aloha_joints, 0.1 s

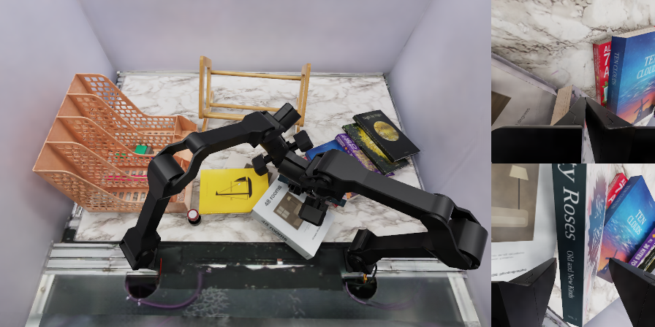R joints 56 70 57 -77 24 -8, 160 -197 142, 33 -24 -91, 83 -39 41, 51. L joints -51 123 99 -41 17 -72, 280 -123 82, 2 -50 -87, 29 -83 48, 0. Camera -169 17 853, 50 0 -87, 1 -100 1
[-0.891, 2.150, 1.734, -0.723, 0.299, -1.255, 0.00, 0.977, 1.230, 0.996, -1.352, 0.425, -0.137, 0.59]

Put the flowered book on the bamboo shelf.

[-0.891, 2.150, 1.734, -0.723, 0.299, -1.255, 0.00, 0.934, 1.228, 0.922, -1.258, 0.423, -0.183, 0.59]
